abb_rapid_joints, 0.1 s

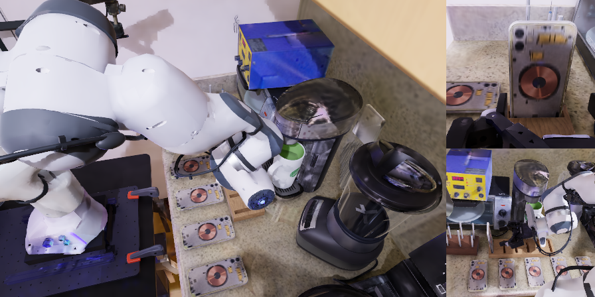R joints -45 34 38 -129 60 121 30, 487 167 90, 0 95 -32, 100 0 0, 84. Camera 324 -455 749, 15 65 -75, 97 -23 0
MoveAbsJ [-45.3,34.5,38.3,-129.4,60.2,121.1,29.6], vmax, fine, tool0;
g_MoveTo 83.6;

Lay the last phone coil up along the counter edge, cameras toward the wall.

MoveAbsJ [-44.5,34.6,39.0,-130.2,61.2,122.6,29.1], vmax, fine, tool0;
g_MoveTo 83.8;
